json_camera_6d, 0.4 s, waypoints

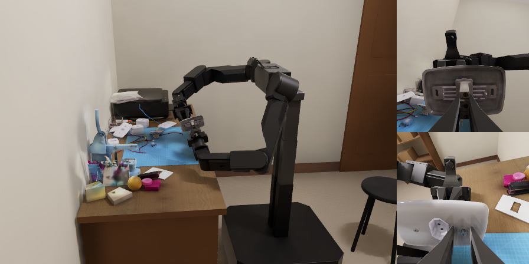R -64 -48 1856, 24 70 -67, -96 28 -5, 20. L -25 -24 1824, -26 -80 54, 96 -28 6, 10. Camera 803, 0 -94 -34
{"right": {"position": [-0.064, -0.048, 1.856], "rotation": [-0.154, -0.657, -0.738, -0.959, 0.280, -0.050], "gripper": 0.020}, "left": {"position": [-0.025, -0.024, 1.824], "rotation": [-0.104, -0.528, -0.843, 0.959, -0.277, 0.055], "gripper": 0.010}}

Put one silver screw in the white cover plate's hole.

{"right": {"position": [-0.064, -0.048, 1.856], "rotation": [-0.154, -0.657, -0.738, -0.959, 0.280, -0.050], "gripper": 0.013}, "left": {"position": [-0.023, -0.025, 1.822], "rotation": [-0.098, -0.527, -0.844, 0.961, -0.270, 0.056], "gripper": 0.000}}
